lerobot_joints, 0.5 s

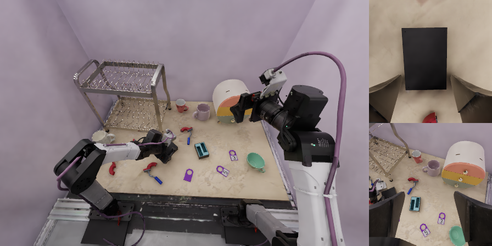R joints 0 61 90 -43 -21 -5, 299 -243 434, 90 36 -23, 38 -93 1, 89. L joints -32 96 44 1 6 8, 308 94 18, 46 -42 -78, -68 -74 0, 89. Camera -91 -47 801, 63 4 -78, 4 -100 -1
{"right_j1.pos": 0.0, "right_j2.pos": 61.0, "right_j3.pos": 89.5, "right_j4.pos": -42.7, "right_j5.pos": -21.3, "right_j6.pos": -5.2, "right_grip.pos": 100, "left_j1.pos": -32.0, "left_j2.pos": 96.1, "left_j3.pos": 44.3, "left_j4.pos": 0.6, "left_j5.pos": 6.1, "left_j6.pos": 8.3, "left_grip.pos": 100}

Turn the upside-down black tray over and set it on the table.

{"right_j1.pos": 0.0, "right_j2.pos": 61.0, "right_j3.pos": 89.5, "right_j4.pos": -42.7, "right_j5.pos": -21.3, "right_j6.pos": -5.2, "right_grip.pos": 100, "left_j1.pos": -32.1, "left_j2.pos": 96.3, "left_j3.pos": 45.6, "left_j4.pos": 0.0, "left_j5.pos": 6.0, "left_j6.pos": 7.7, "left_grip.pos": 100}
